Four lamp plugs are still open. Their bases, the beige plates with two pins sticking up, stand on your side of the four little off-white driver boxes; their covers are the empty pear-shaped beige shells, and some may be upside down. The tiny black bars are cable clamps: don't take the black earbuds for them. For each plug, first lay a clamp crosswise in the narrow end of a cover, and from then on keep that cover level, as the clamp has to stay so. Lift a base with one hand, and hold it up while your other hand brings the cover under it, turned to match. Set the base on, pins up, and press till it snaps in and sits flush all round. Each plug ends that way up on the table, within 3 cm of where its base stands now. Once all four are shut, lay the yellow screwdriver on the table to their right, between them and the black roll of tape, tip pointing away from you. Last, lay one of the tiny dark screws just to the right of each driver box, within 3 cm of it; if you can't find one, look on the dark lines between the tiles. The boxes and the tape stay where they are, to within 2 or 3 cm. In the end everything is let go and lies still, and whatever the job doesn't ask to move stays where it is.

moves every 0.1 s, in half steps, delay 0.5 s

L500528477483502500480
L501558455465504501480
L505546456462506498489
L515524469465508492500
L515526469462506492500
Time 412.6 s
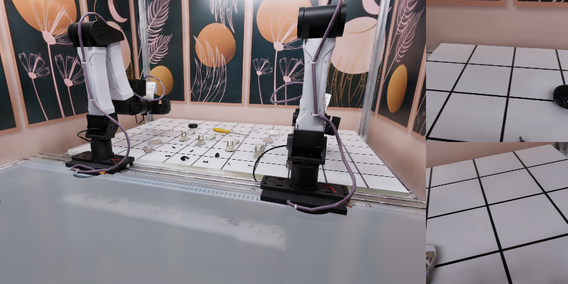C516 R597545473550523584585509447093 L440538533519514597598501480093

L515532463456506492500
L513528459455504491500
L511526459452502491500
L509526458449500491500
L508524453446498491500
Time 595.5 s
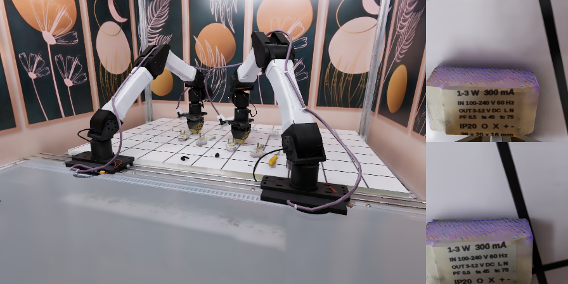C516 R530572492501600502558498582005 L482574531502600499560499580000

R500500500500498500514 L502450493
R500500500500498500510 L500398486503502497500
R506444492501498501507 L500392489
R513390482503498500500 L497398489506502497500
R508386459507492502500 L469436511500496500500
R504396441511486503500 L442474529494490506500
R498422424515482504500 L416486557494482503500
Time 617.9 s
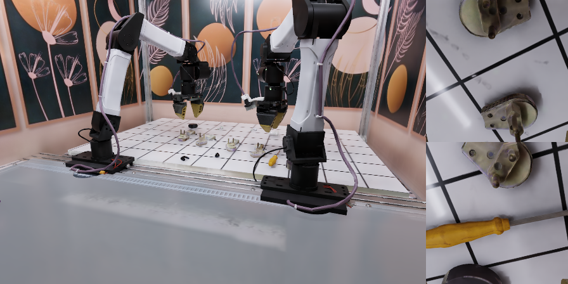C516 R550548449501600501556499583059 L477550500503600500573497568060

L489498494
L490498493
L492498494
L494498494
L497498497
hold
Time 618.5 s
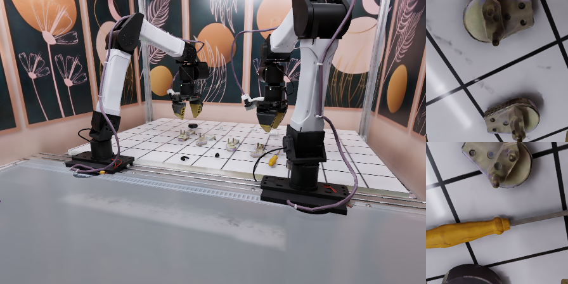C516 R550548449501600501556499583059 L477550500503600500573498568060

hold
hold
hold
hold
hold
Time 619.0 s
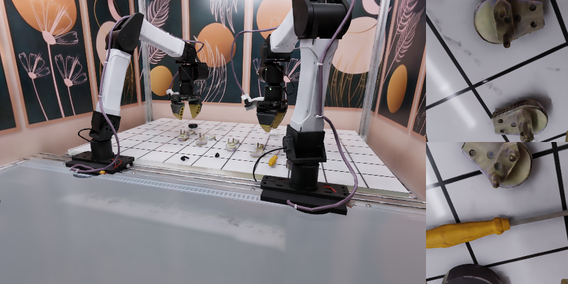C516 R550548449501600501556499583059 L475550499501600498573500569060

hold
hold
hold
hold
hold
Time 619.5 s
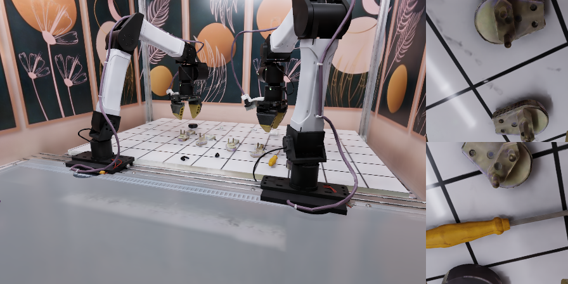C516 R550548449501600501556499583059 L475550499501600498573500569060

hold
hold
hold
hold
hold
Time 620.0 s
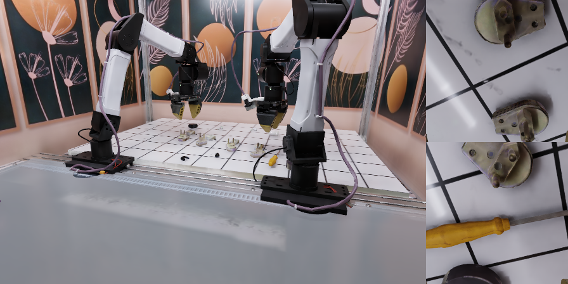C516 R550548449501600501556499583059 L475550499501600498573500569060

done
